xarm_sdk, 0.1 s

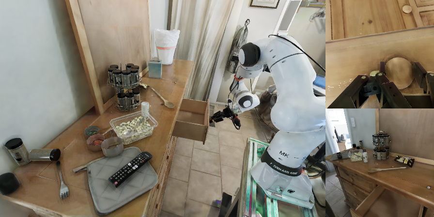R 340 -436 -190, 72 30 -63, -23 96 18, 46. Camera 234 599 505, 38 -76 -53, -88 -47 5
arm.set_servo_cartesian([340.0, -436.4, -189.6, 163.8, 49.3, -178.7])
arm.set_gripper_position(442)

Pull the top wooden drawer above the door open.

arm.set_servo_cartesian([320.6, -443.4, -188.5, 164.5, 48.9, -178.3])
arm.set_gripper_position(54)
